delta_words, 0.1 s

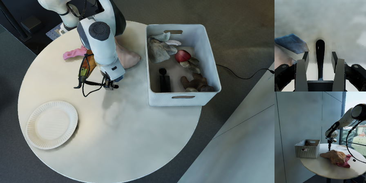R -117 751 430, 0 100 0, -15 0 -99, 48. Camera 778, 1 89 46, 100 -1 0

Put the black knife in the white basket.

R left 1 down 17 near 1 ccw 1 open 1
